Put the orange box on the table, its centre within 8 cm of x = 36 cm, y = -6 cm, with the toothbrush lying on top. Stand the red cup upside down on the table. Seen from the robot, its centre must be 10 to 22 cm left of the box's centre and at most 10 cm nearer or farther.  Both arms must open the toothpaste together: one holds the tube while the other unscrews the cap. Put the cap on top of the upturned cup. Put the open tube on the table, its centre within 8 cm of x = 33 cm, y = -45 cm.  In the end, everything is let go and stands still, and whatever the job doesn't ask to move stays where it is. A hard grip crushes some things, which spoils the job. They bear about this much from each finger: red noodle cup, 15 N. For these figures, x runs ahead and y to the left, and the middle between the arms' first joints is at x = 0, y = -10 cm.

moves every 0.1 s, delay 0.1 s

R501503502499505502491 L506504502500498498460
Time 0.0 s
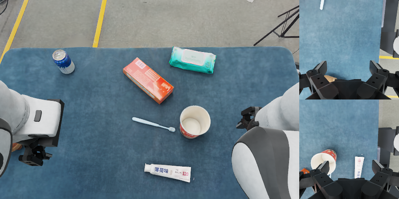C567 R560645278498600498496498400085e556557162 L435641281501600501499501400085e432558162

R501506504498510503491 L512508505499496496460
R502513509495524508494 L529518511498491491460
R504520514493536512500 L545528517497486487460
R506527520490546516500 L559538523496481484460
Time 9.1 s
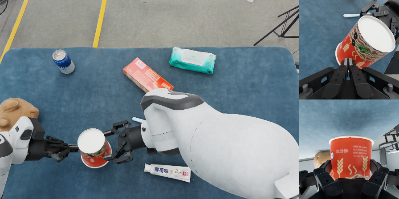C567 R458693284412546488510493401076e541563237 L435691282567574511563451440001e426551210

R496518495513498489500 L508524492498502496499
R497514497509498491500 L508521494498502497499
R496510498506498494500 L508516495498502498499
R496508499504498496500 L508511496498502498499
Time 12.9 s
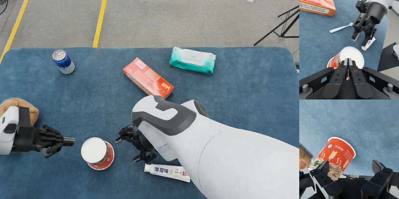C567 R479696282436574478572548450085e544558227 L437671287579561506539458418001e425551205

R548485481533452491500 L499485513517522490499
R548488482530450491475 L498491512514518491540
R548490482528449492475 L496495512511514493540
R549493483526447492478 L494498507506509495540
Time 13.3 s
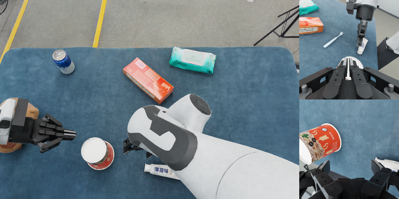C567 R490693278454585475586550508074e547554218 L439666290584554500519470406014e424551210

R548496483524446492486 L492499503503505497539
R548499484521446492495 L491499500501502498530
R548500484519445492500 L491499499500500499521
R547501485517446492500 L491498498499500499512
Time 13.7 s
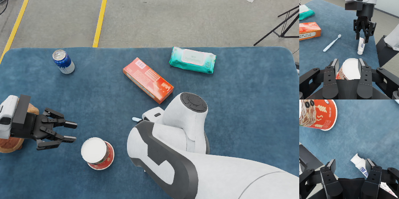C567 R500692275474593474568537564060e548552212 L440667292585553497514473405049e424552214

R546502485516447491500 L491498497
R541501487514454492500 L492499498
R536501487512460493500 L494500497
R529499489510471495500 L497501497
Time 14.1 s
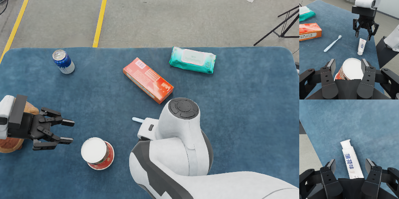C567 R509694273492597479529523593060e550551208 L438666292586551498515472405052e423552214

R524499491507480496500 L499502497
R519498493505489497500 L499501498
R516498494504494498500
R514498495503497498500
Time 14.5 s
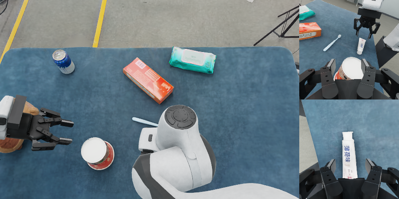C567 R512694272496598482514518597060e550551206 L437666291586552497514472405052e423552215

R513498496502498498500
R512498496502499498500
R512498496502499498500
R511498496
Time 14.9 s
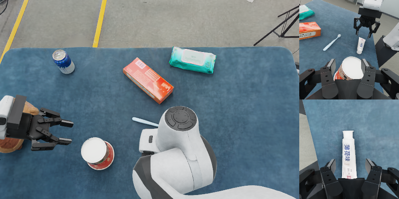C567 R513694271497599483513517598060e551551204 L437666291585552497514472405052e423552215

R509498497
R506498499
R503499501
hold
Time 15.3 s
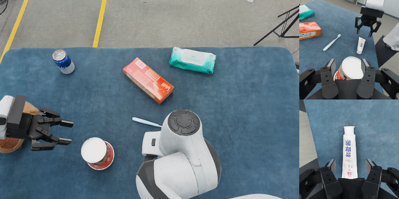C567 R516693270498599484512516598060e552550202 L437666291585552497514472405052e423552215

hold
R499502501
R499502501
R499502501
R499502501
R499502501
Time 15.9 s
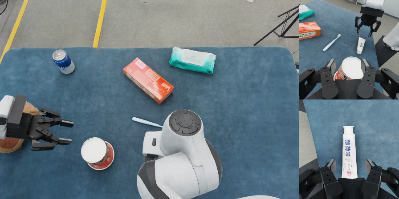C567 R516693270498599485513515598060e552550202 L437666291585552497513472405052e423552215

R499502501
R499502501
R499502501
hold
hold
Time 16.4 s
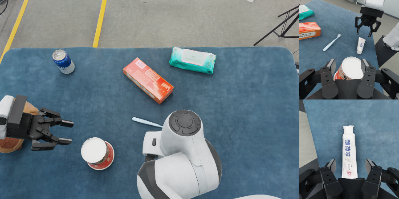C567 R516694270498599484513516598060e552550202 L437666291585552497513472405052e423552215

hold
R499499501
hold
hold
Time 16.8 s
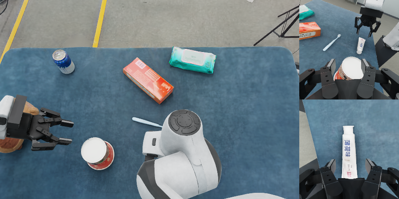C567 R516694271498599484513516598060e551551203 L437666291585552497513472405052e423552215

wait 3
R498507497501500500500
R496514494503501499500
R493530490505501499500
R491544485506501499500
R492548484505500499500
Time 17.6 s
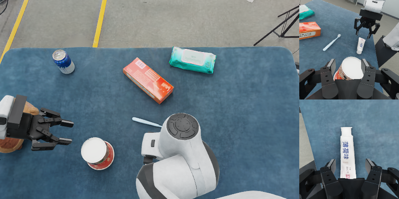C567 R514699270498599489514511598060e550551207 L437666291585552497514472405052e423552215

R495546486
R497536491
R498527495
R498518498
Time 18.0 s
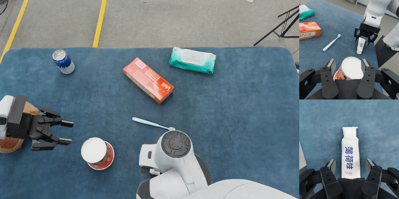C567 R513711267499600491514509599060e545554217 L437666291585552497514472405052e423552215

R498513499
R498506501501501500460
R498502501501501500460
R498500501501501500460 L501500500
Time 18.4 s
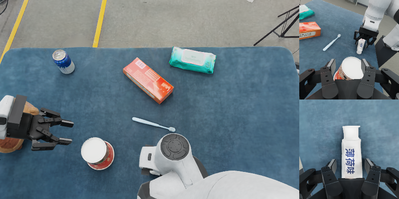C567 R513714266500600491514509599044e544555221 L437666291585552497514472405052e423552215

R499499501501500501460
R499498501501500501460 L508500505503502498500
R499498500500500500467 L515500510505505497500
R499486502500500500467 L529499521510510494500
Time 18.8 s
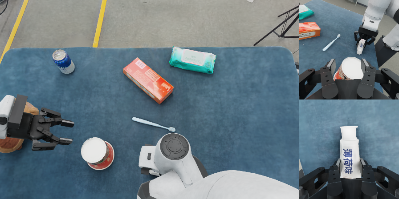C567 R513713267499600491515509599033e544555220 L439666292586552496511473404052e424552216

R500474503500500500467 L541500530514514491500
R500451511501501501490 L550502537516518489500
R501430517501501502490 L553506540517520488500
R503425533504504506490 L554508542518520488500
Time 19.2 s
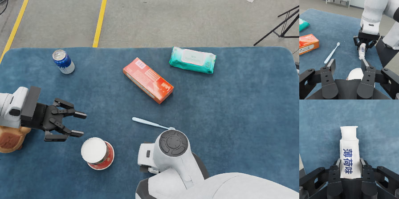C567 R512704271499600491516509598033e547553213 L453664301588546489494487401052e426554224

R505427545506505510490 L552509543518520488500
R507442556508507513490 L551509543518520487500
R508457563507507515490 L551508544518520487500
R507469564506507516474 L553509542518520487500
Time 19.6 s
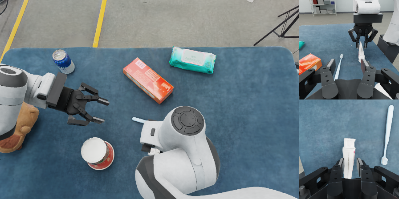C567 R512688287488599501523502597018e552551205 L467664310589540480477503403052e429559235

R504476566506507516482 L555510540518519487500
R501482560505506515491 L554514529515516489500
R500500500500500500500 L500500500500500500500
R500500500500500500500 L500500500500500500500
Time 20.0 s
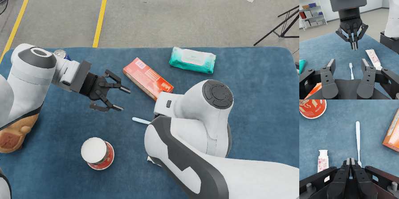C567 R514682303477597507530500595001e553551208 L481665318588537471463515408052e432564244

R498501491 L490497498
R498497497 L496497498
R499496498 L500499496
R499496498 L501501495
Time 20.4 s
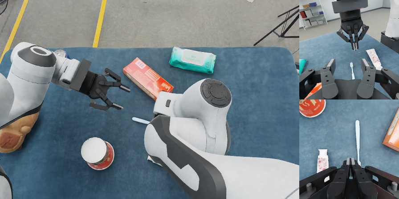C567 R514682302478597506529500596001e552551209 L479664319589538473465516408052e432564244

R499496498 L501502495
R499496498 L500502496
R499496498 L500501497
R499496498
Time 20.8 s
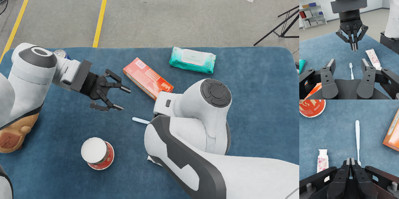C567 R514682302478597507530500595001e553551208 L480664318588538472465515408052e432564244

R499497498
R499498497
R500499496
R500500496
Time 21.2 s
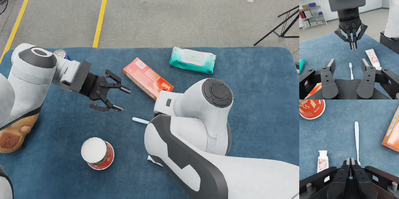C567 R513681302477597507530500595001e553551208 L479664318588538472464516408052e432564244

R500501497
hold
hold
hold
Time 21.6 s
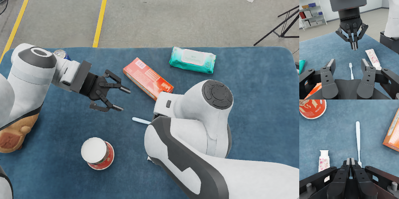C567 R513681301477597507530500595001e553551207 L479664318588538472464516408052e432564244

hold
hold
R502503494499500498540
R503506486498500497540
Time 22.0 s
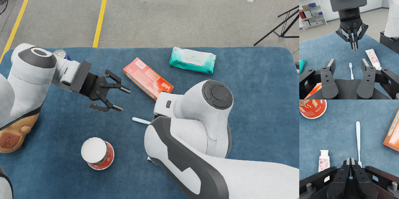C567 R513681301477597507530500595004e553551207 L479664318588538472464516408052e432564244

R505513468495501493540
R507518452493502489540
R508521442491502487540
R508522437491503486532
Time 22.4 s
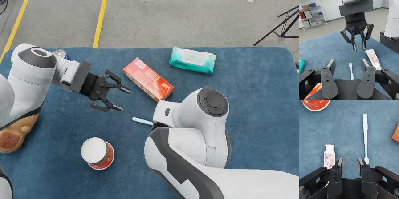C567 R515688288486599500530504595040e553551205 L479664318588538472464516408052e432564244

R508519446492503488524
R508516456494503489515
R506509472496503492507
R504504484497502494500
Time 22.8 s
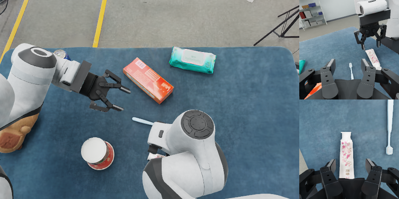C567 R517693276494600495531507595060e553550202 L479664318588538472464516408052e432564244

R503500493498502496500
R502498497499502497500
R502498498499502497500
R502498498499502497500
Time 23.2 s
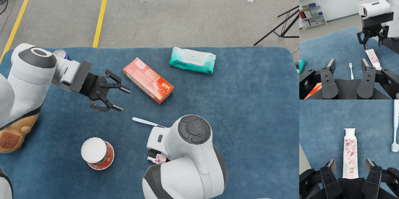C567 R517694275495600495532507595060e553550201 L479664318588538472464516408052e432564244

R502498498499502497500
R501498498
R501498500
R501499501
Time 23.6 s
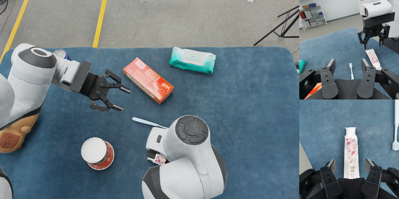C567 R517693274497600494533507594060e553550201 L479664318589537472464516408052e432564244

R501499502
R501500502
hold
hold
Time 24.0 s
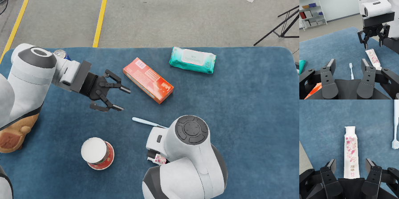C567 R518693274497600494534507594060e552550201 L479664318589537472464516408052e432564244

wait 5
R497509500501500500500
R495517499502500499500
R492533499505500499500
R490549499507501498500
R492553498505501499500
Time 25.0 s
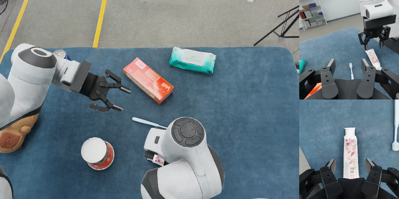C567 R516697275499600498533502594060e551551205 L479664318589537472464516408052e432564244

R494552497503501500500
R496542499
R498533502
R498523504
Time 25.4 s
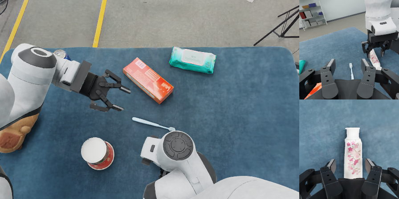C567 R515710272500600499533501594060e546554218 L479664318589537472464516408052e432564244

R499517506
R499511506
R499508506
R499506505502501501460
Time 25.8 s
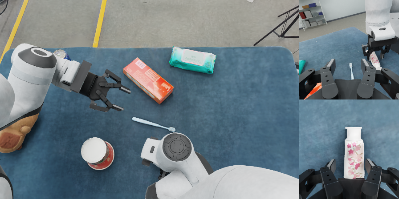C567 R515713273500600498533501594060e545555222 L479664318589537472464516408052e432564244

R499505505502501501460
R499505504502501501460
R498505503502501501460
R498505501501501501460
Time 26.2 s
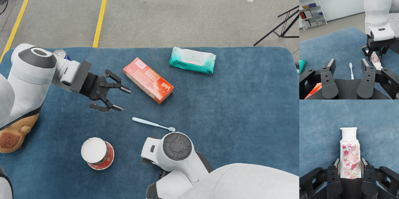C567 R515713274500600500534500594035e545555223 L479664318589537472464516408052e432564244

R498505500501500501465
R498504500501500501465
R498504500501500501465
R498504500
R498504500
R498504500
R498504500
R498504500
R498504500
R498504500
R498504500
R498504500
R498504500
R498504500
R498504500
R498504500
R498504500
R498504500501500501519
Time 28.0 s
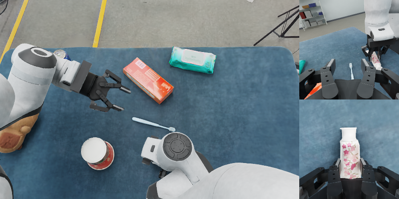C567 R515713274500600500534500594035e545556223 L479664318589537472464516408052e432564244

R498504500501500501519
R498504500501500501519
R499504499501500501513
R499503499500500501505
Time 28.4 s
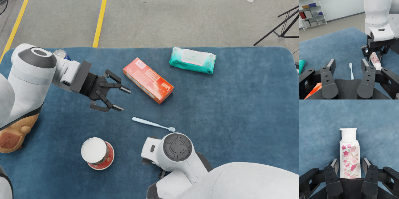C567 R515714274499600500534500594054e545556224 L479664318589537472464516408052e432564244

hold
hold
hold
R500498500
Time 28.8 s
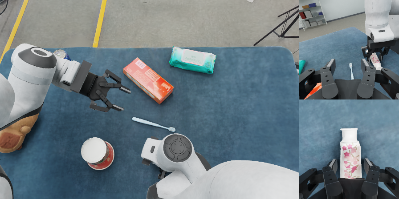C567 R515714274499600500534500594054e545556225 L479664318589537472464516408052e432564244

R500498500
R500498500
R500498500
R500501500
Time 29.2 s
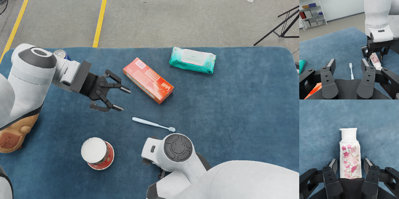C567 R515714274499600500534500594054e545556225 L479664318589537472464516408052e432564244

R500504501
R501504501
R501504501
R501504501
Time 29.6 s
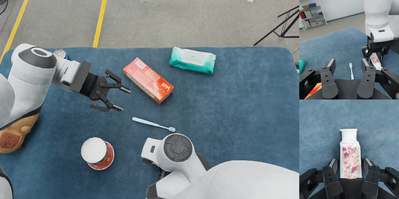C567 R515714274499600500534500594054e544557225 L479664318589537472464516408052e432564244

R501504501
R501504501
R501503501
R501503501
R501501502
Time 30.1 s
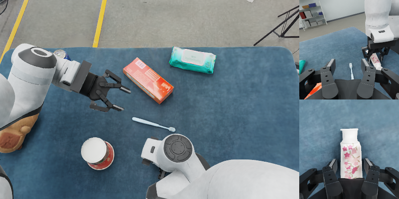C567 R515715274499600500534500594054e544557226 L479664318589537472464516408052e432564244

R501500502
R501500502
hold
hold
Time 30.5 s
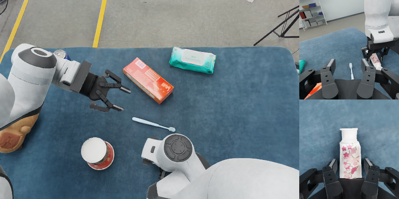C567 R515715274499600500533500594054e544557226 L479664318589537472464516408052e432564244

hold
hold
hold
R499499499500501499460
R499499499500501499460
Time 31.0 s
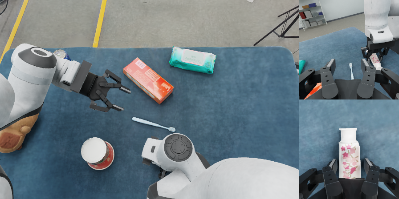C567 R515715275499600500533500594051e544557226 L479664318589537472464516408052e432564244

R499499499500501500460
R499498496500501500460e500498495
R500499498500501500465
R500499498500501500466
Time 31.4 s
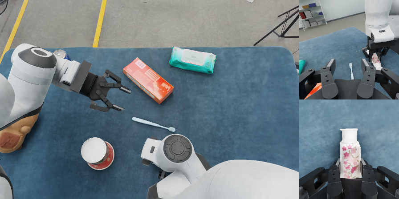C567 R515715274499600501533500594034e544557225 L479664318589537472464516408052e432564244

R500491499500501500466
R500482500
R500461505
R500441509
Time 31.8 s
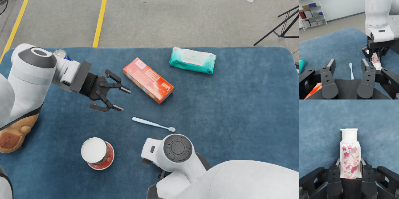C567 R514713275499600501535500594034e545555222 L479664318589537472464516408052e432564244

R500426522501499503490
R501420532503499507490
R501430543505498511467
R501443550505498514467
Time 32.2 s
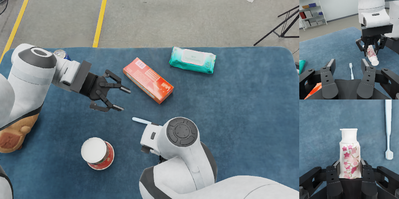C567 R513695286494600504536498593033e549552211 L479664318589537472464516408052e432564244

R500456553504497516467 L506503501501501499500
R498464555504497517490 L513505502502502498500
R494471549503497516490 L524511504504505496500
R490477544502497514490 L532515506506507495500
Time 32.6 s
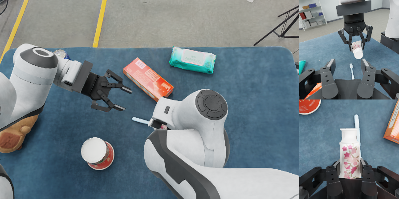C567 R516682305477597512536497593033e552551209 L483665318589536471463518409052e433565246

R488484530501496511490 L530516506506506495500
R487489520500496508490 L524515506505505496500
R487493509499496506490 L514510504504504498500
R488495502499497505490 L505506503503503499500
